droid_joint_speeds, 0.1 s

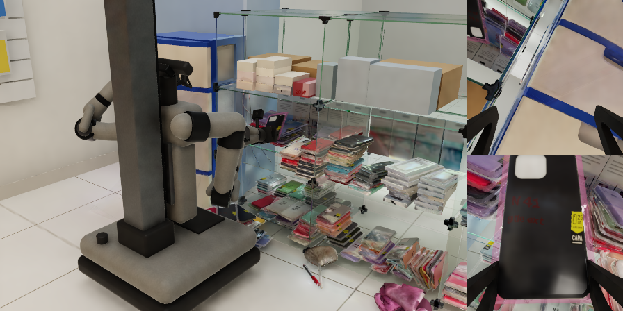R joints 11 -2 -32 -135 -33 57 -5, 535 -32 428, 95 13 -29, 21 -94 26, 77. L joints 43 71 125 -141 29 -37 -90, 283 244 637, 77 -1 -64, -31 86 -40, 90. Camera -1043 -1102 1031, 73 59 -34, 63 -78 0

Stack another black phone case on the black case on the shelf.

[-0.12, -0.75, 0.39, 0.41, 0.09, 0.46, 0.07, 0.40, 0.00, 0.00, 0.00, 0.00, 0.00, 0.00, 0.00, 0.01]
